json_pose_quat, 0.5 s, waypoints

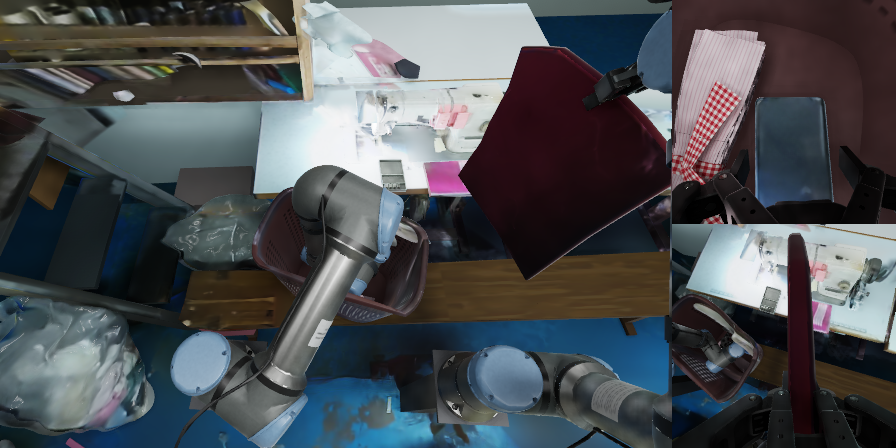R 389 -378 577, 33 19 -92, 38 -92 -6, 16. L 390 39 -266, 8 40 -91, 100 -4 7, 85. Camera -83 22 978, 48 3 -87, 5 -100 0
{"right": {"position": [0.389, -0.378, 0.577], "rotation": [0.065, -0.963, -0.183, -0.184], "gripper": 0.016}, "left": {"position": [0.390, 0.039, -0.266], "rotation": [0.119, -0.700, -0.684, -0.170], "gripper": 0.085}}

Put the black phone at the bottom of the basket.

{"right": {"position": [0.390, -0.378, 0.577], "rotation": [0.066, -0.964, -0.182, -0.184], "gripper": 0.000}, "left": {"position": [0.389, 0.040, -0.250], "rotation": [0.119, -0.700, -0.683, -0.170], "gripper": 0.084}}
